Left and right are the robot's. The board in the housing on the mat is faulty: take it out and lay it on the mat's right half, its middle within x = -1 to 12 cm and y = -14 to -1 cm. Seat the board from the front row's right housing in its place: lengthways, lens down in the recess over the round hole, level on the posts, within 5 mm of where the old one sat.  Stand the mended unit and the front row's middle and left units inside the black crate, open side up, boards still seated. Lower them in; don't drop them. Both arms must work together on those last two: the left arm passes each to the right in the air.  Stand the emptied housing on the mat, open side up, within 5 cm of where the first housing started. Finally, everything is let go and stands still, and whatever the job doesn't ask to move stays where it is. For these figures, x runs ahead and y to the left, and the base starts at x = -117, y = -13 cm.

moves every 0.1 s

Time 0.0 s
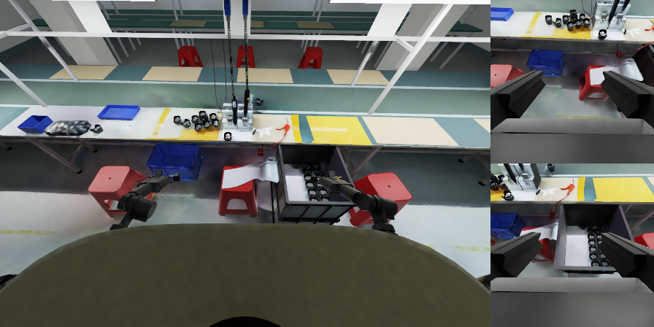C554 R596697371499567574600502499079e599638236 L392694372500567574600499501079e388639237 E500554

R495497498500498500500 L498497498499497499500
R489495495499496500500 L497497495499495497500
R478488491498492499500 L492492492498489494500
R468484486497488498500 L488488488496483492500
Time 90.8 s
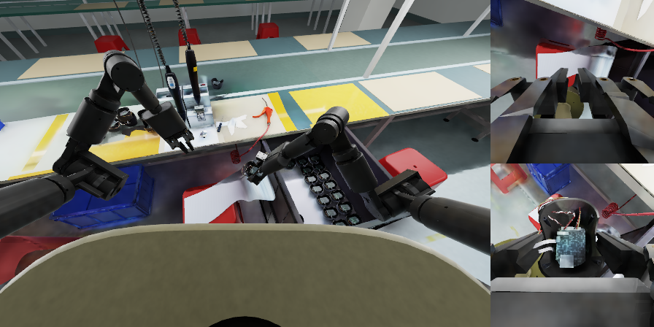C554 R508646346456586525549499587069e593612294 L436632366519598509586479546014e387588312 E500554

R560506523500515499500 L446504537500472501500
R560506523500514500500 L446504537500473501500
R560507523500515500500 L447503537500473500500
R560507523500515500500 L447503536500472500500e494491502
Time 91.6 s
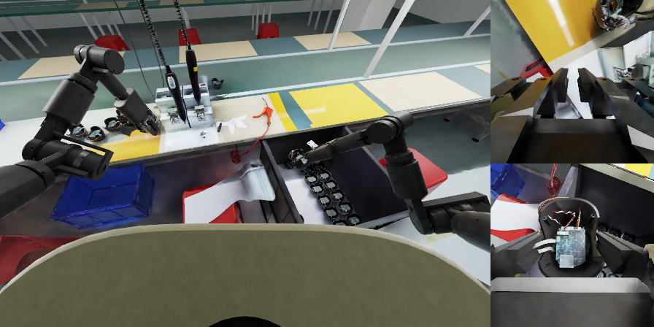C554 R559651366472586542582499557069e621614285 L389637399504598521516479596015e380576315 E500554

R560510522500516499500 L452512539504469501508
R553524517500517499500e520503483 L462512534507472500511
R547537513500519500500e514509478 L470511529510474500507
R531551504500518500500 L479511518508482500507
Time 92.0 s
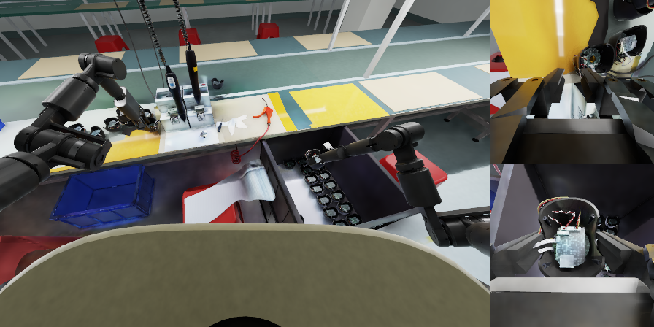C554 R581663373484586549595499532069e627617277 L375641413494595531476468592026e381571317 E500554

R516560497500517500500 L488507511505491500500
R507563493500515500500 L494504505502496500500
R503563491500514499500
R502563490499515500500
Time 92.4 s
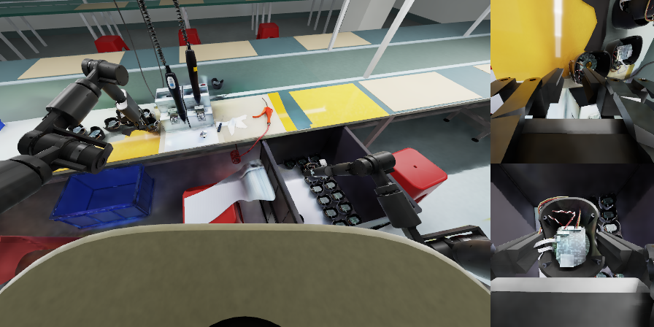C553 R585689370497586551600499508069e620627265 L372643415492594534470466589028e381573316 E500554

R501563491499515500500
R501563491500514500500
R501562491500514500500
R501560492500514500500
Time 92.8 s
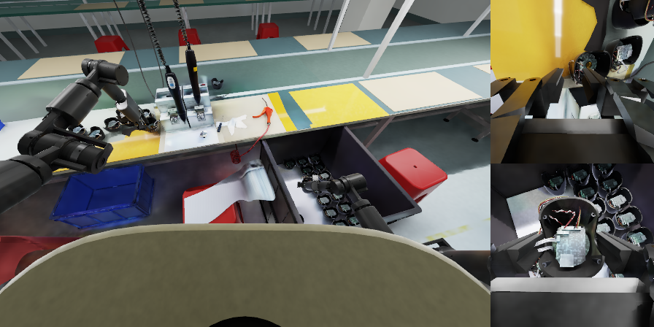C553 R586717367508586550599499485069e606633259 L372643415492594534470466589028e381573316 E500554

R500558493500513500500
R500552495500507500500
R498545498500501500506e479499509
R499541500e481496515
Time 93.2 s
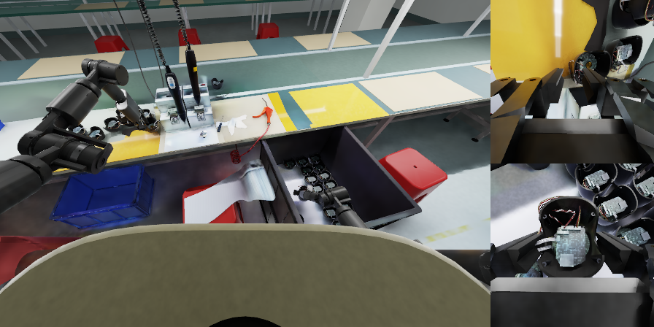C553 R587739365513586549597499476069e595633261 L372643415492594534470466589028e381573316 E500554

R498539500
R498527500
R499515502
R499506503
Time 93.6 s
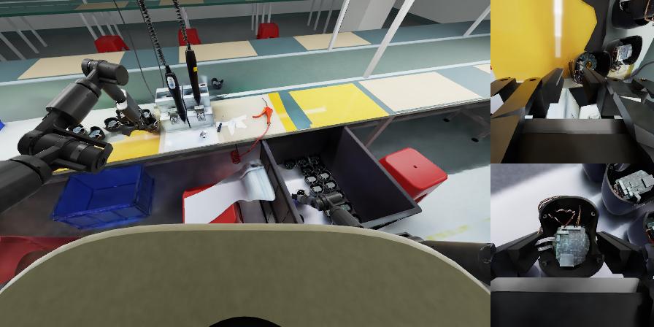C553 R587750365513586549597499477068e591631268 L372643414492594534470466589028e381573316 E500554

R499500503
hold
hold
R500501500
R500502500
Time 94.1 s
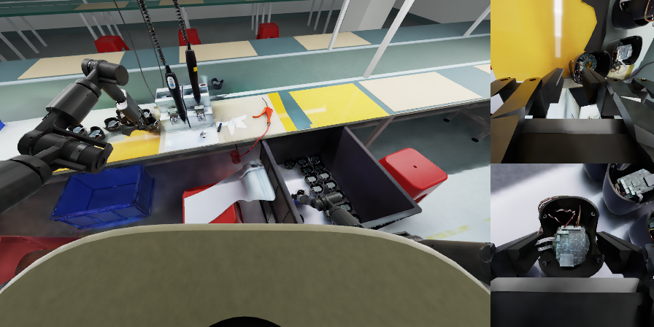C553 R587750365512586549597499477068e590630268 L372643415492594534470466589028e381573316 E500554

R500503500
R500504500
R500503501
R500503500
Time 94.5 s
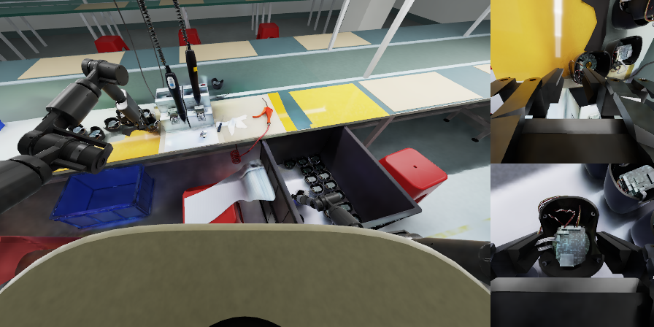C553 R587751365513586549597499477068e590630270 L372643415492594534470466589028e381573316 E500554

R500503500
R500503500
R500500500
R500500500
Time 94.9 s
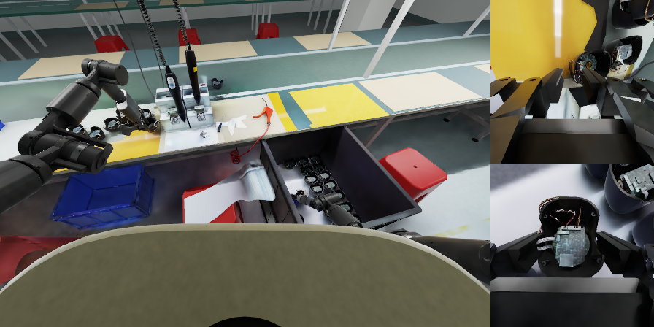C553 R587752365512586549597499476068e589629271 L372643415492594534470466589028e381573316 E500554

R500502498
hold
R500501500500500500514
R500501500500500500509
R500500500500500500508
